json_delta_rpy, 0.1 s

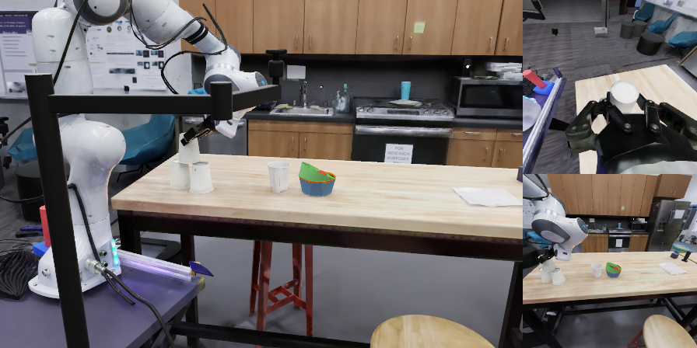R 424 -41 167, 10 81 -58, 99 -10 3, 60. Camera -766 -809 481, 88 38 -29, 40 -92 0

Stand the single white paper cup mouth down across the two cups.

{"arm": {"grip": 0.72}}
